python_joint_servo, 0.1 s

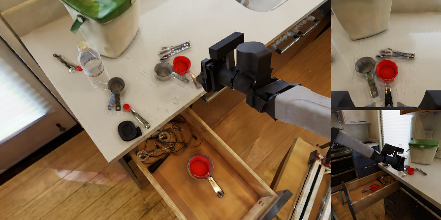R joints -13 126 88 9 -10 -4, 589 -109 76, 89 -3 -46, -4 -100 -1, 38. Camera 370 238 615, 34 -30 -89, -64 -77 1
arm.servo_j([-0.226, 2.198, 1.543, 0.165, -0.170, -0.072])
arm.gripper.move(0.038)

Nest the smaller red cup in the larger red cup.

arm.servo_j([-0.235, 2.248, 1.579, 0.192, -0.200, -0.094])
